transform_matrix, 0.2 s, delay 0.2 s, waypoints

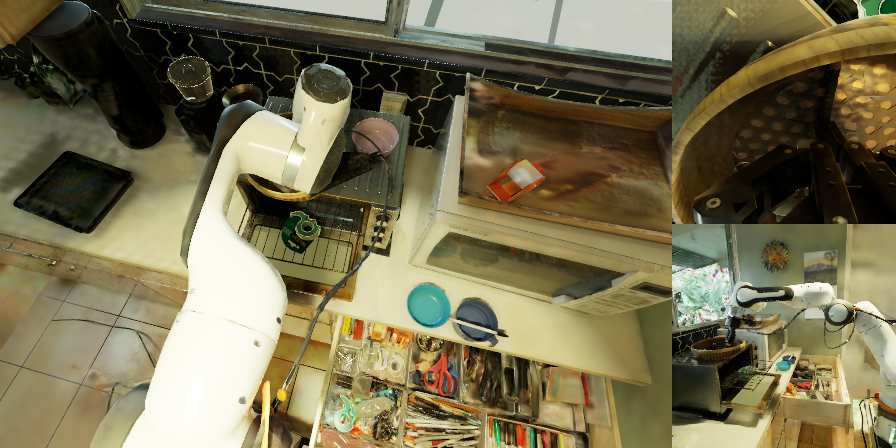R 782 105 276, 23 25 -94, -74 67 0, 7. Camera 362 -122 882, 43 16 -89, 34 -94 0
matrix: -0.630 -0.740 0.235 0.782 -0.696 0.672 0.253 0.105 -0.345 -0.004 -0.939 0.276; gripper: 0.007

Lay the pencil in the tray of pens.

matrix: -0.632 -0.740 0.228 0.784 -0.695 0.672 0.255 0.108 -0.343 0.003 -0.939 0.322; gripper: 0.000
